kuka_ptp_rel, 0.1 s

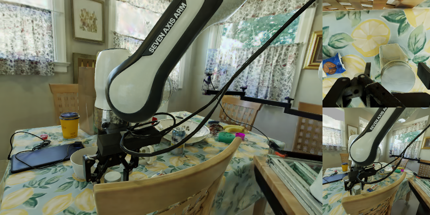R joints 23 36 -15 -114 17 149 40, 598 76 76, 0 0 -100, 70 72 0, 72. Camera 424 453 384, 15 -97 -21, -98 -17 7

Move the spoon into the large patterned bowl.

PTP_REL {A1 0.20, A2 -0.66, A3 -0.27, A4 -0.17, A5 -0.26, A6 -0.53, A7 0.17}
GRIP(72.0)
